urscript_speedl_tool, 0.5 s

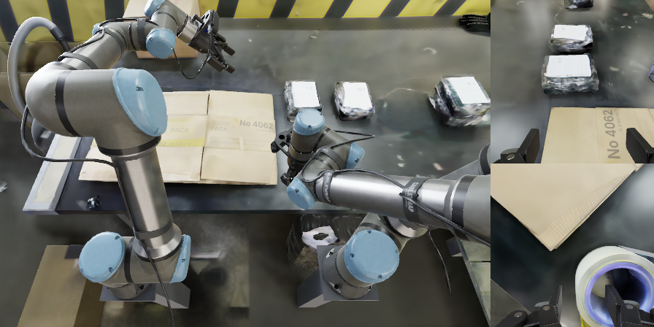R 161 881 468, 0 100 1, 70 0 71, 48. L -48 681 832, 74 68 2, 2 1 -100, 88. Camera 940, -1 86 52, 100 1 0

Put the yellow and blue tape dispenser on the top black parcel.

speedl(in_tool([0.000, 0.000, 0.010, 0.00, 0.00, 0.00]), a=5) # right
rq_move(115) # right
speedl(in_tool([0.000, 0.000, 0.000, 0.00, 0.00, 0.00]), a=5) # left
rq_move(0) # left
